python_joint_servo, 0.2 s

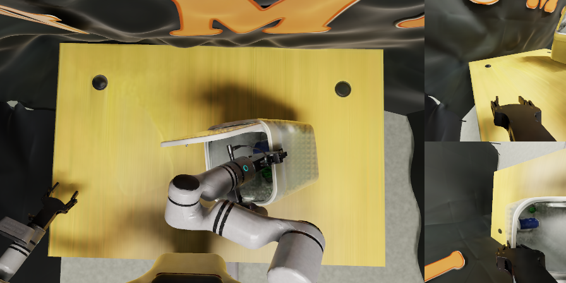R joints -59 -73 12 -76 -79 -107 57, 368 -217 359, 28 -65 -70, -9 71 -70, 11. L joints 15 -112 24 80 106 100 -92, 232 424 112, 75 -31 -59, -39 -92 -1, 64. Camera 351 -59 1134, 5 0 -100, 2 -100 0
right.servo_j([-1.025, -1.272, 0.212, -1.333, -1.375, -1.872, 0.988])
right.gripper.move(0.011)
left.servo_j([0.265, -1.962, 0.414, 1.400, 1.853, 1.754, -1.605])
left.gripper.move(0.064)

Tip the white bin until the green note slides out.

right.servo_j([-1.016, -1.292, 0.196, -1.368, -1.395, -1.876, 1.003])
right.gripper.move(0.000)
